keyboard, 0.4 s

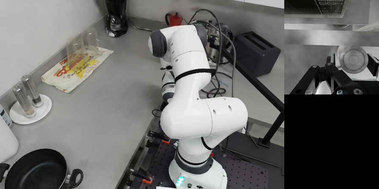R 179 1112 859, -23 97 9, 40 2 91, 58. Camera 984, 0 71 71, 100 0 0

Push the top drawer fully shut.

> d2 r54 w2 k3 q9 l11 x11
